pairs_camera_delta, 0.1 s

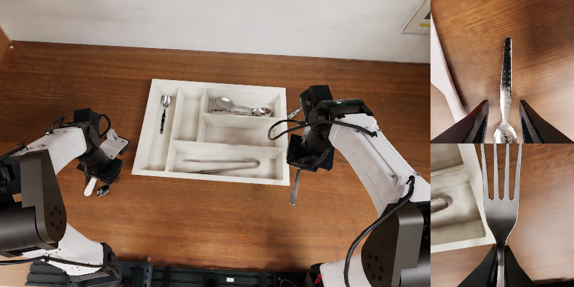R 217 56 731, -2 44 90, 96 25 -10, 8. L -300 94 820, -1 44 90, 93 34 -16, 33. Camera 794, 2 -45 -90

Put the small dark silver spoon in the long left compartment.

R: position x=-21 y=-19 z=+16 rotation rx=-1.7 ry=+6.8 rz=+13.9 grip=-8 | L: position x=-1 y=+5 z=+4 rotation rx=-1.1 ry=-0.2 rz=+0.2 grip=+1
